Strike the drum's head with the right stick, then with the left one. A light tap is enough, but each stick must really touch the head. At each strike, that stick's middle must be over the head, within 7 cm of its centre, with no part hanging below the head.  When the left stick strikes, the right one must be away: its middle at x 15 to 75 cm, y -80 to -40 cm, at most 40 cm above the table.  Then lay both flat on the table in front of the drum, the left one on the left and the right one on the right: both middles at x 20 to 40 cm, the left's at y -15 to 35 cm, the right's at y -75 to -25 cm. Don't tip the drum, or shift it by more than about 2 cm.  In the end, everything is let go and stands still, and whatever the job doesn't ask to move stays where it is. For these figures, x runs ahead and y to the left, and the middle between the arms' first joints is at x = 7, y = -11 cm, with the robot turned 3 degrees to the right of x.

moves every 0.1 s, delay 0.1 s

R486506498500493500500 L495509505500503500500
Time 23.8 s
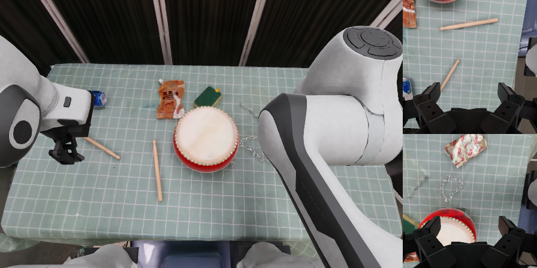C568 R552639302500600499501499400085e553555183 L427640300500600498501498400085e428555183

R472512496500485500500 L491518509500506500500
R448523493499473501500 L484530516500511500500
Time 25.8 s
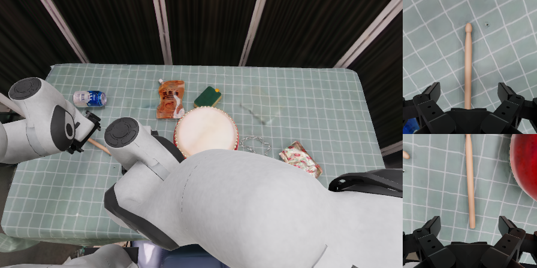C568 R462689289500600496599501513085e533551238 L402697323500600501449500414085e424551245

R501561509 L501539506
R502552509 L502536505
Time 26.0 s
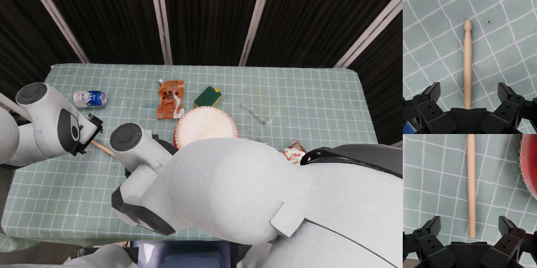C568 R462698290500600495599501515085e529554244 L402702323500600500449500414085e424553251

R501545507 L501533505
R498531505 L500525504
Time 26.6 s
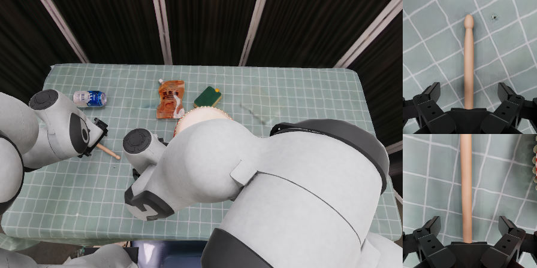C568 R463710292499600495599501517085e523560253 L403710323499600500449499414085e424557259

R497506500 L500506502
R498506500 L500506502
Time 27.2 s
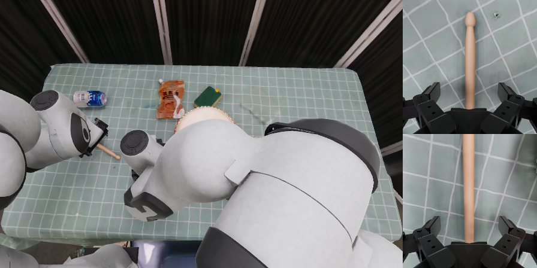C568 R462712292501600495599500517085e522561254 L403712324500600500448500414085e424558261

hold
L500498500
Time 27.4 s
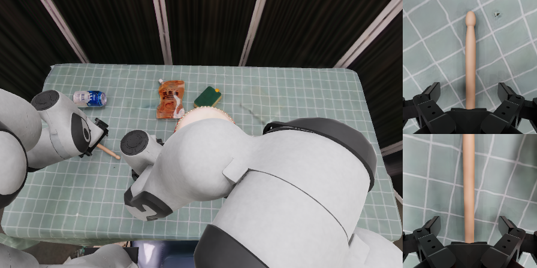C568 R462712292501600495599500516085e522561254 L403712324500600500448500414085e424558261

L500498499
L500498499
L500498499
L500498499
L500498499
L500498499
L500498499
L500498499
L500498499
L500498499
L500498499
L500498499
R501498499500500500460 L500498499500500500460
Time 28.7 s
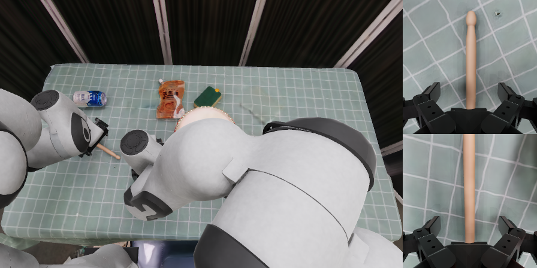C568 R462712292501600495599500516085e522561254 L403712324500600500448500414085e424558261

R501498499500500500460 L500498499500500500460
R501498499500500500460 L500499499500500500460
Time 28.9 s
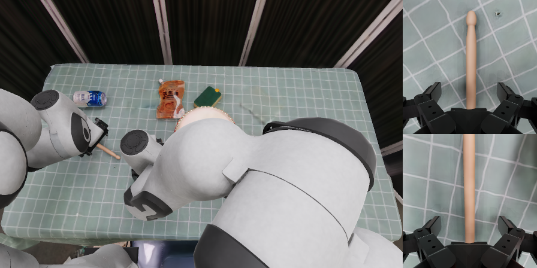C568 R462712292501600495599500516076e522561254 L403712324500600500448500414074e424558261

R501498499500500500460 L500499498500500500460
R501498499500500500460 L500500498500500500460
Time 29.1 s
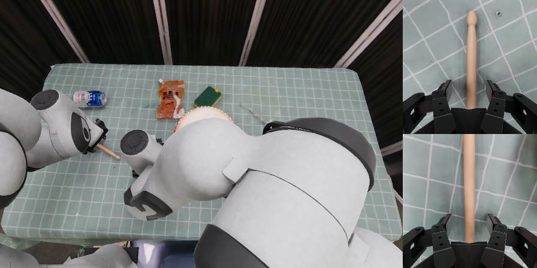C568 R462712292501600495599500516044e522561254 L403712325500600500448500414040e424558261

R501498499500500500460 L500500498499500500460
R501499499500500500467 L500500498499500500475
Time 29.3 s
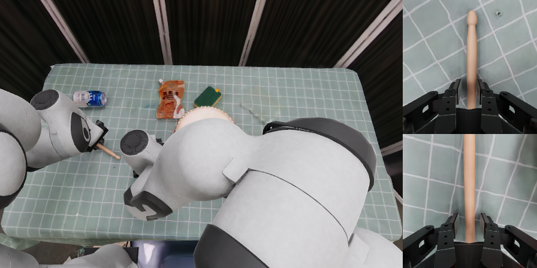C568 R462712292501600495599500516025e522561254 L403712324500600500448500414020e424558261

R502499499500500500482 L500500498499500500486
R502500499499500499486 L501500498500500500486
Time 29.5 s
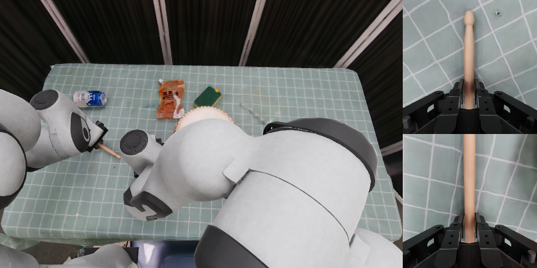C568 R462712292500600495599500517014e522561254 L402712324500600500448500414014e424558261

R502500499499500499486 L501500499500500500486
R502500499499500499486
R502500499
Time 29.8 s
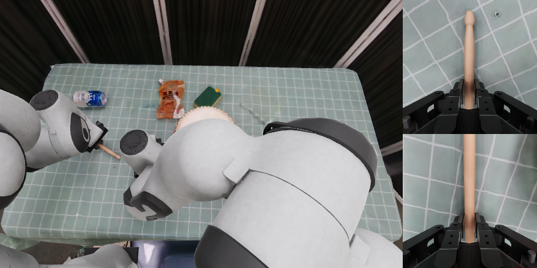C568 R462712292501600495599500517014e522561254 L402712324500600500448500414014e424558260

hold
hold
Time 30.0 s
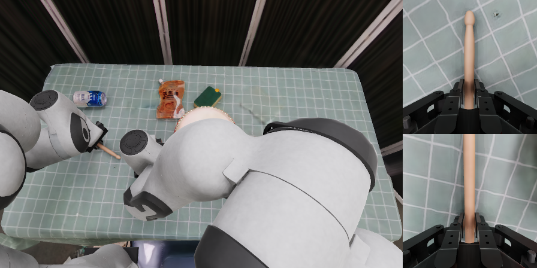C568 R462712292501600495599500517014e522561254 L402712324500600500448500414014e424558260

hold
R500488500 L501492500
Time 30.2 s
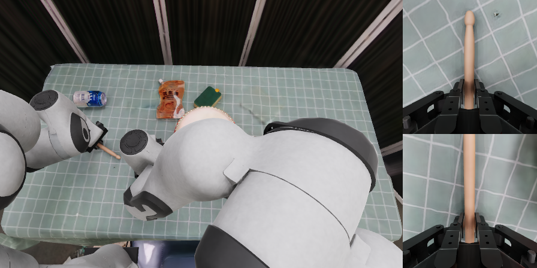C568 R462712292501600495599500517014e522561254 L402712324500600500448500414014e424558260

R500476501 L501484500
R499464501 L501472500
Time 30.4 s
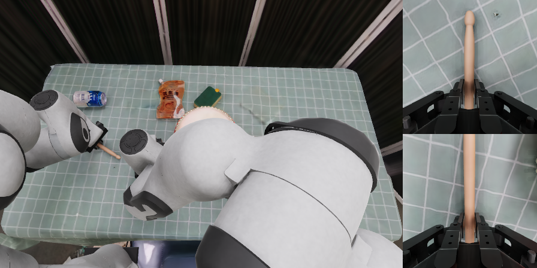C568 R462711292502600495599499517014e523560253 L402711324500600500449500414014e424558260

R499455501 L500462500
R499442500499499501490 L500455500
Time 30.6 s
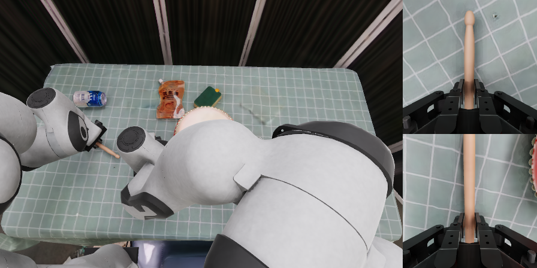C568 R462706292502600495599498516014e525558251 L402708324500600500448500415014e424556257

R500432498497497501490 L501451499
R503421499495496501490 L501447498
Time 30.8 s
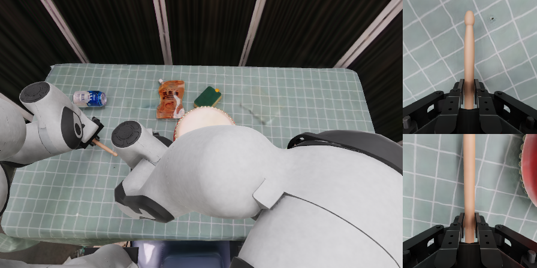C568 R462699292503600494599498516014e528555246 L402702324500600500448500415014e424554252

R504413501494495500490 L501444498
R514412506492493500490 L501439498
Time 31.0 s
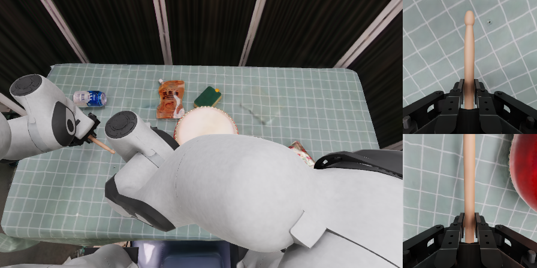C568 R464687292504600492599497517014e533552239 L402694324501600500448500415014e424551244

R523416510490491500490 L500436498
R541432517487490500490 L499439499
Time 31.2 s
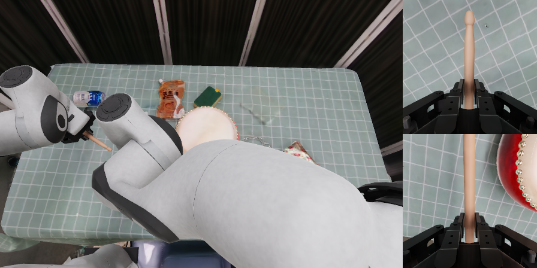C568 R467674292507599489598495520014e539549232 L403686324501600499448500415014e423549236

R554448522484489500490 L498443501
R565470527483489500490 L496462502
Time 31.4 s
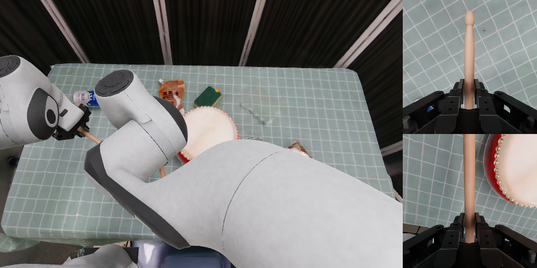C568 R474662294510598484597494525014e543548227 L404677323502600500448501415014e423547228

R569486529482488500490 L495479503
R570497530483488500490 L494493504
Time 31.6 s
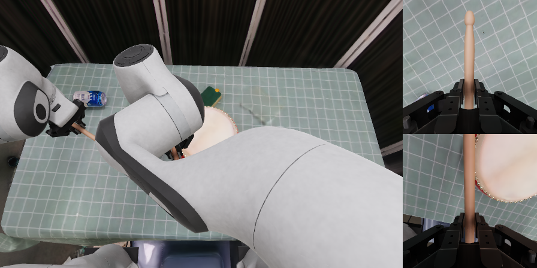C568 R486657298513596476595495529014e545547226 L404670323502600501448502415014e423547223

R571503532483488499490 L493500504498499503490
R560505530486488498490 L493502504498499503490
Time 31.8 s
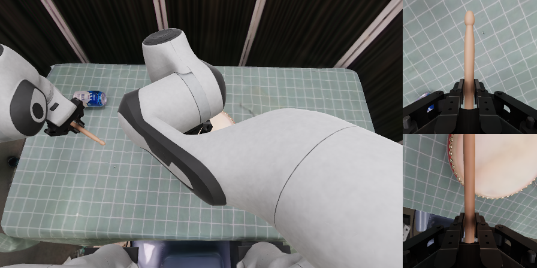C568 R498656301514594469594497534014e547547227 L404669323502600501448502415014e423547221

R549507529487489498490 L494502505
R525508524491492499490 L495502506
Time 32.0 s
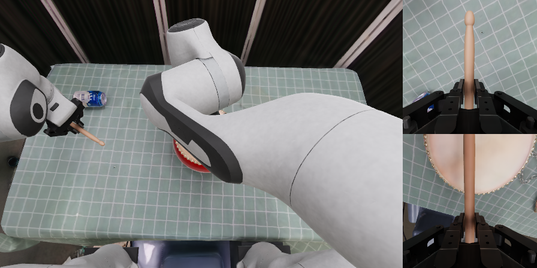C568 R512655305518591463592498539014e547547230 L404669323501600500448501415014e423547222

R507508518494494500490 L496502505
R496507514497495501490 L497502504
